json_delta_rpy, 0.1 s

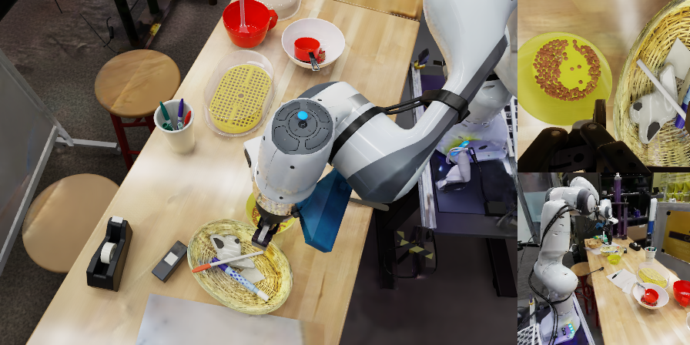R 510 396 162, 8 -1 -100, 35 94 2, 60. Camera 521 647 872, 2 -45 -89, -100 -7 1

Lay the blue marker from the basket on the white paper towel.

{"arm": {"position": {"x": 2.8, "y": 6.6, "z": 0.2}, "rotation": {"roll": 0.0, "pitch": 0.5, "yaw": -0.8}, "grip": 0.70}}
